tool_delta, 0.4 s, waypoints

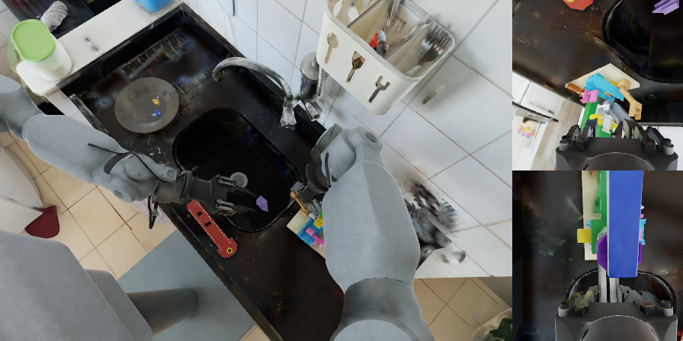R 127 779 218, -10 99 8, -65 0 -76, 28. L -8 752 185, 86 51 -9, -1 20 98, 40. Camera 1080, 0 94 34, 100 0 0

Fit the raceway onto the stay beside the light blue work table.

R498500506500507502472 L500500500500500500501
